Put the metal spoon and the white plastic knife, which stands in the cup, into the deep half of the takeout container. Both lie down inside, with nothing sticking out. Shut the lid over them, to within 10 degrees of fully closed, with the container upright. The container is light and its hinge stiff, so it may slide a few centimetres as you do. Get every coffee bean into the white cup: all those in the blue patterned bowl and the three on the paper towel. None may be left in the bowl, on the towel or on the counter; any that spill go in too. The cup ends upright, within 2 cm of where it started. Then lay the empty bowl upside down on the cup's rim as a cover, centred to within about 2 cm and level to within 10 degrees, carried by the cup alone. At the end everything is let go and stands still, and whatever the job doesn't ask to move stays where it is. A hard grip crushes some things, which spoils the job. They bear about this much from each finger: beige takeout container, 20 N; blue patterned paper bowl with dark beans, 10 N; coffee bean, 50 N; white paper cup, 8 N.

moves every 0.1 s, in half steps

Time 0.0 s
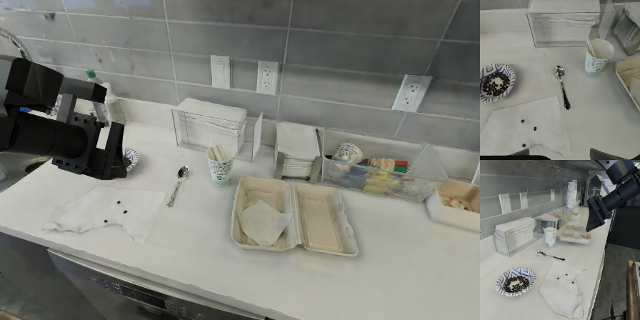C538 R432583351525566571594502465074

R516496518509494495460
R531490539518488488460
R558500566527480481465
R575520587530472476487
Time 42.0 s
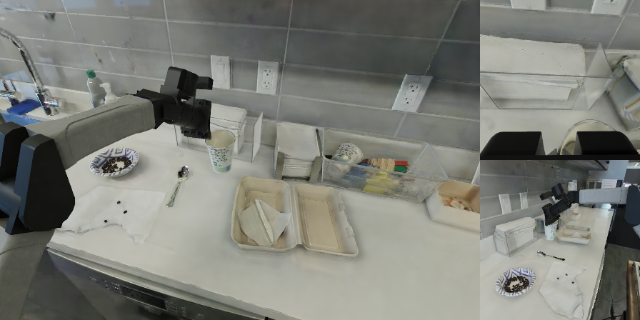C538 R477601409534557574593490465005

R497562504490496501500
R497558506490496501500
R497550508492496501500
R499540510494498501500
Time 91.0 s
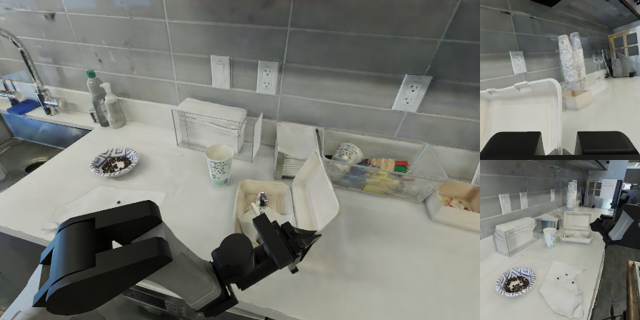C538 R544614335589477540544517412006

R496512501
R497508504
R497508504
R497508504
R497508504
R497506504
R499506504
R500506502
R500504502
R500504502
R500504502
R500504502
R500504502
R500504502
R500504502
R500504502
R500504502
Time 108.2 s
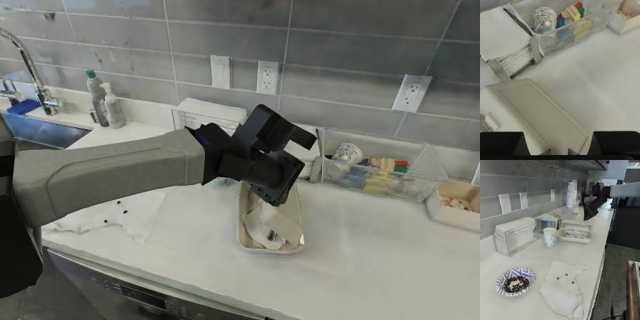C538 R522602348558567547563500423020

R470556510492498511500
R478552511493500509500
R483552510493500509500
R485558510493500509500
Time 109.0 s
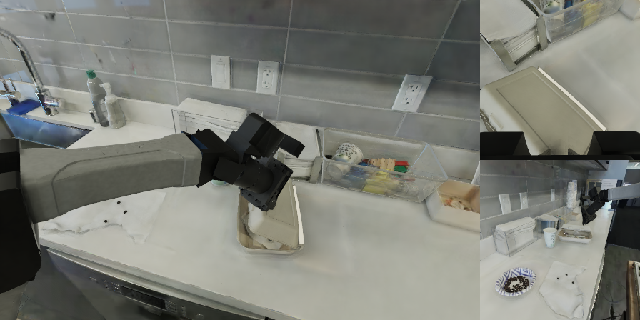C538 R517608350554571545564499424020

R495566509495500509500
R497562510495500509500
R497562508495500509500
R497562506495500509500
R497562508495500509500
R497562508495500509500
R497562508495500509500
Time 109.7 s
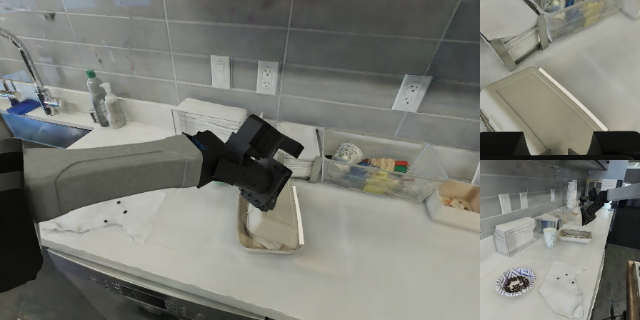C538 R517610351554571545565500424020

R495558505495500509500
R496540501495500507500
R500514500
hold
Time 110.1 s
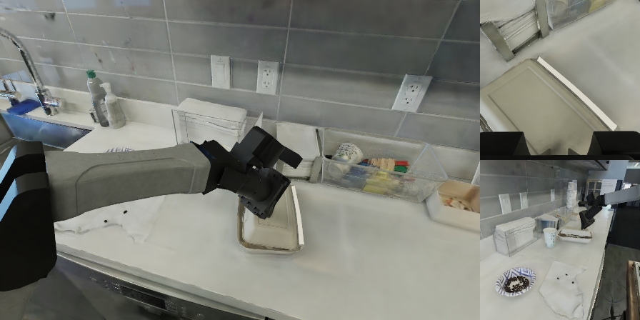C538 R516616351551574544565500424020

hold
R502462500501498494500
R504426499504496488500
R493400491504496488500
R482380485503496490500
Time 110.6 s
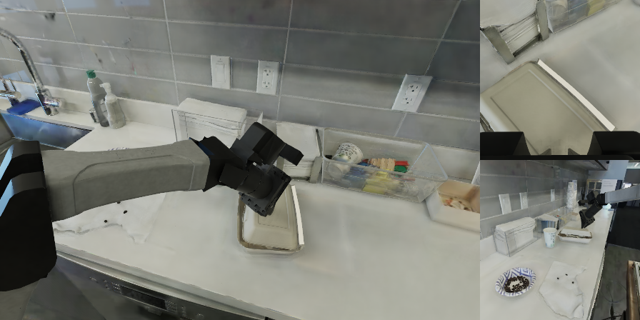C538 R516613351551574544565500424020

R458376480499492494500
R438374479497490495500
R404406481488482502500
R375442483480476511500
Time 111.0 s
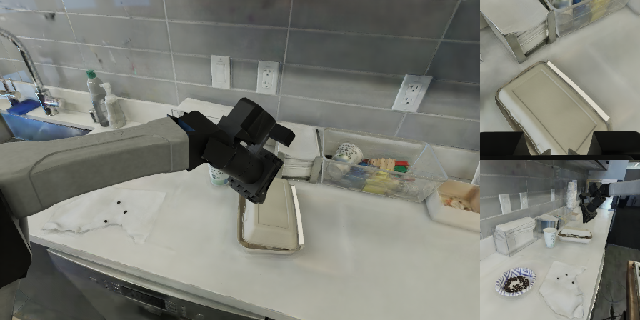C538 R508602350549575544568499427020

R351474486474470517500
R336500486471468522500
R331514483466468524500
R334510485469468522500
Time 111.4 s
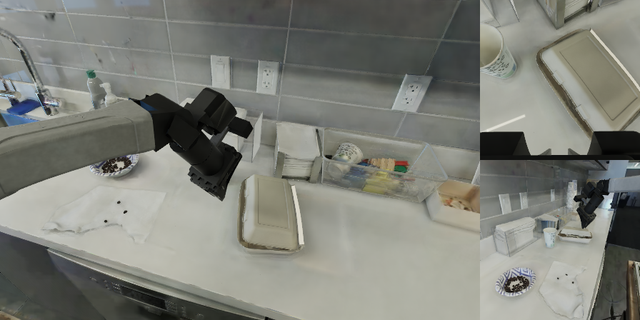C538 R484605352532586539579498439020

R342506488471470518500
R346504489475472517500
R354508492478474513500
R359512495478474511500
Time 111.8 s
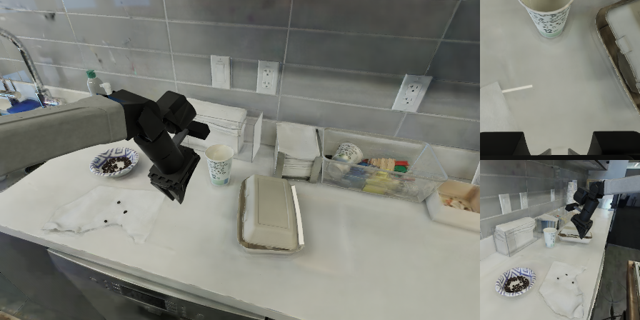C538 R460610355517594530589498454020

R365528502477474509500
R368540506475474509500
R372544507475474509500
R376546509475474509500
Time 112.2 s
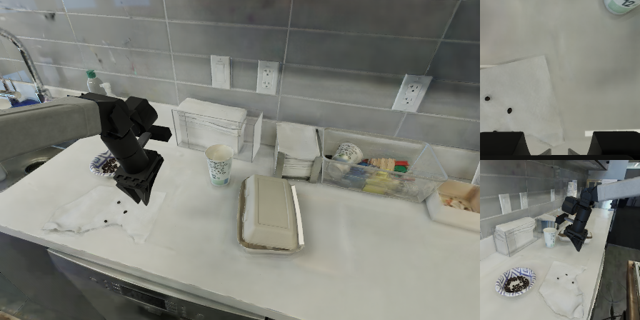C538 R437617359508597521596498471020

R375544515479474509500
R372538523483474510500
R382530520485476510500
R394526520485480508500
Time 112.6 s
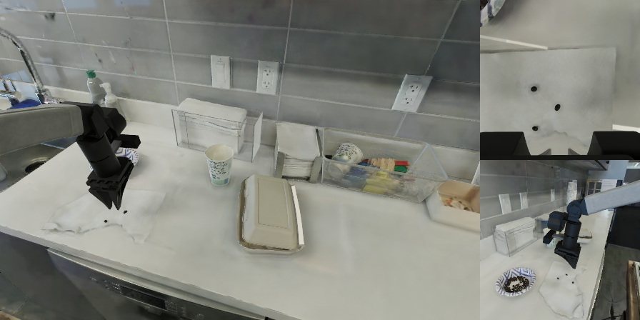C538 R416626362502600510599499488020

R429512517491486507500
R452500514495492505500
R480496497496498501500
R497496490494500499500
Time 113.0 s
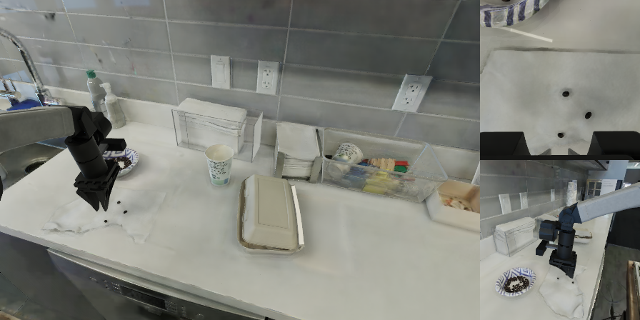C538 R408629364501600505600500494020

R506494489
R506494489
R505492493
R505492493
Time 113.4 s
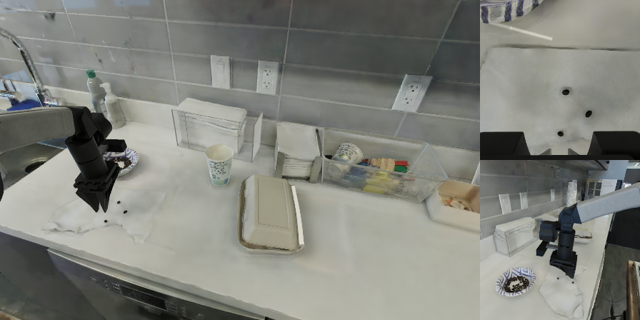C538 R408630363501600504600499494020

R505492495
R505492495
R503492496
R502492498
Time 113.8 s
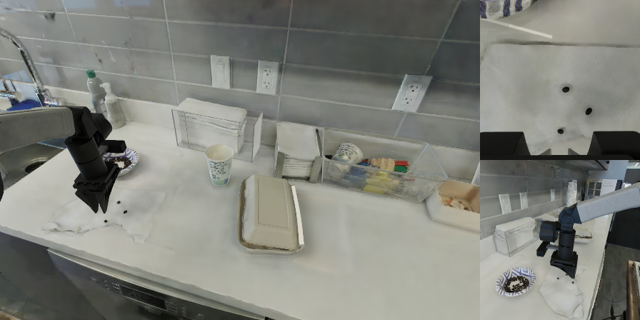C538 R408629362501600503600499494020

R502494500
R504494503
R503494505
R503494505
R501494504
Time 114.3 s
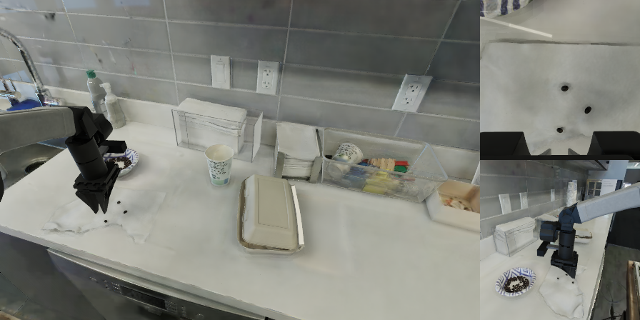C538 R408629362501600502600499494020

R499494504
R500496502
R500496502
R500496502
R500496502
R500496502
R500496502
R500496502
R500496502
R500496502
R500496502
hold
R501500506504502501500
R503504510506502503500
R503514510506502503500
R501522508506502503500
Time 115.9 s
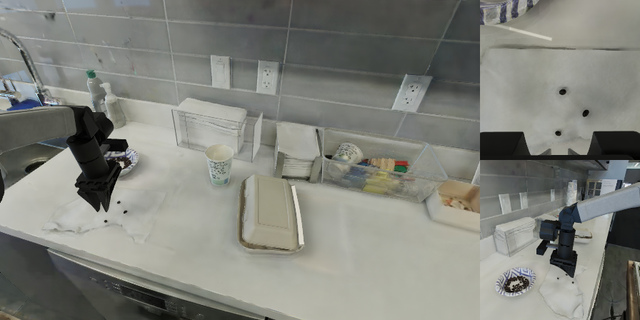C538 R409629364501600505600499493020

R500530502
R497538495
R497542494
R497542495499502504500
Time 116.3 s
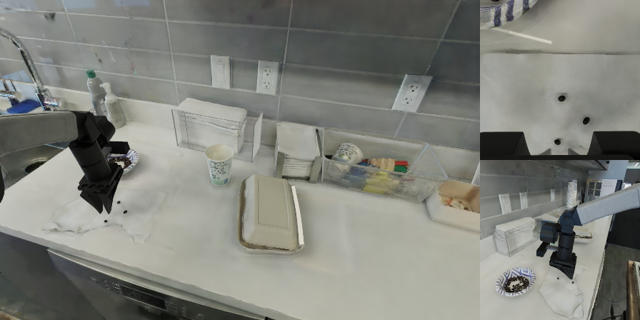C538 R409633364501600507600500493020

R497542495
R497544494
R497538492
R495534491495502503500
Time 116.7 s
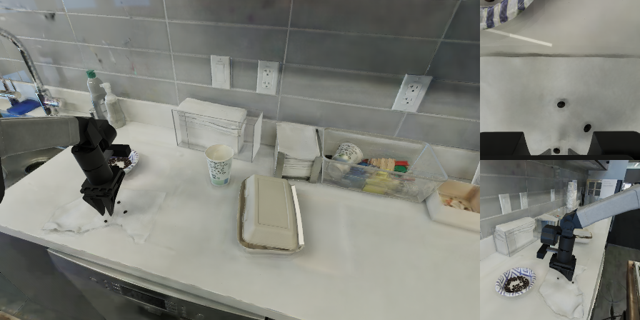C538 R409635365501600509600500493020

R494530485492502503500
R491526481490500501500
R491526479490500501500
R493526479490500501500
R493528479490500503500
R493526481490500503500
R493526481490500503500
R493526481490500501500
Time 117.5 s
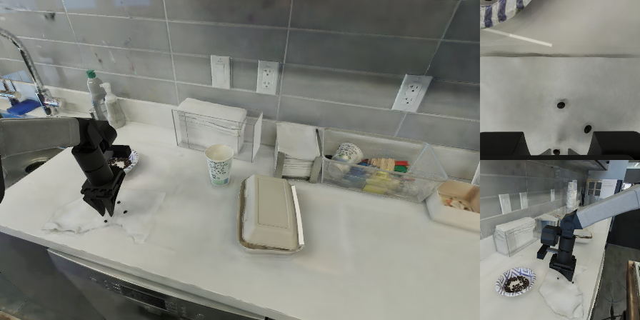C538 R409636364501600508600500493020

R494524483490500501500
R496520487492502501500
R497516494
R497512494
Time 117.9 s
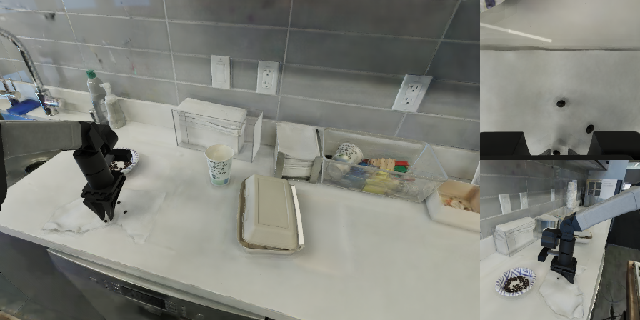C538 R409638363501600505600500492020

R499506496
hold
hold
hold
R500500500500500500495
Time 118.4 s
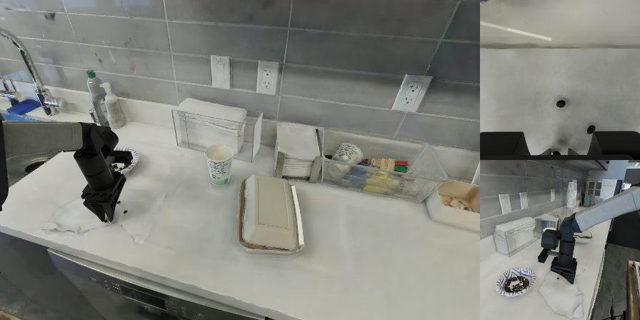C538 R409639363501600505600500492019

R500500500500500500495
R500500500500500500491
R498500500500498500493
R500500500500500500494
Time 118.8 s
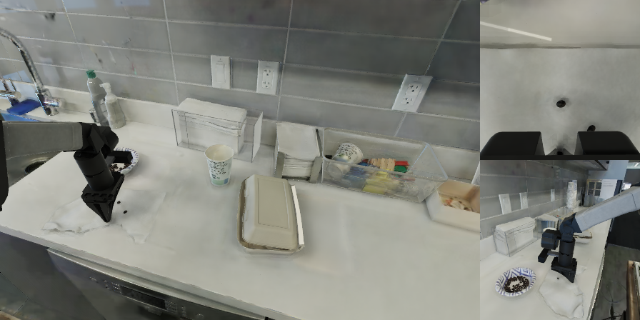C538 R409639363501600505600500492006

R500500500500500500495
R500500500500500500495
R498500500500498500495
R500500500500498500505
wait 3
R500482500
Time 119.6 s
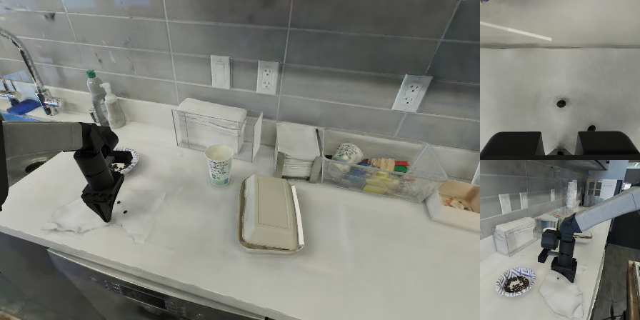C538 R409639362501600504600500492006

R500466500
R500450500
R501436508
R501432510506500501500
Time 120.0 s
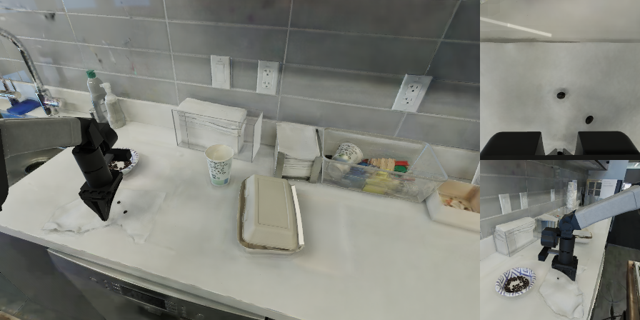C538 R409635362500600502600500492006

R501432508506500501500
R499442504506500501500
R499448504508500501500
R499458506508500499500
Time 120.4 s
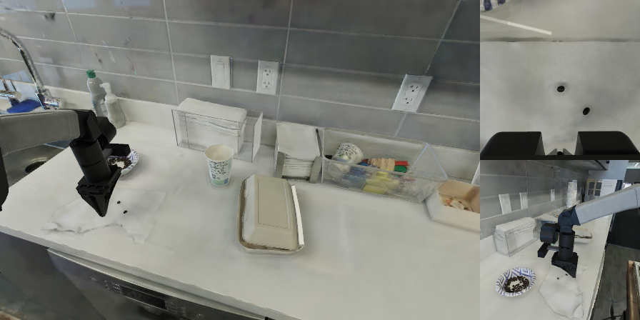C538 R409631361500600500600500492006

R501460510510500499500
R500460514512500500500
R500462516512500500500
R500464514512500500500
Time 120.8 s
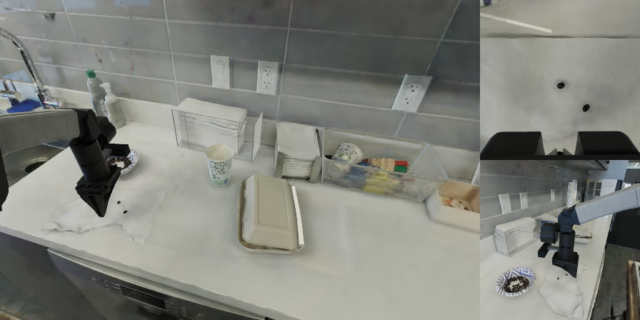C538 R409630361500600499600500492006

R500464516514500500500
R500468514512500500500
R500476512510500499500
R501488508
